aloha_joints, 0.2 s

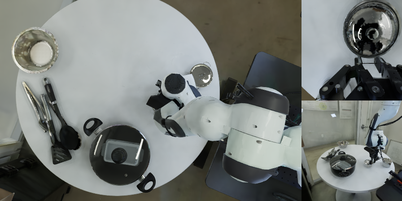R joints 14 38 -10 -136 39 170 64, 459 -31 37, 0 0 -100, 99 -13 0, 33. Camera 486 94 1393, 3 -4 -100, -93 -38 -1
[0.237, 0.656, -0.180, -2.368, 0.680, 2.974, 1.116, 0.38]

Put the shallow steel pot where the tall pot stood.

[0.300, 0.587, -0.265, -2.388, 0.646, 2.901, 1.141, 0.00]
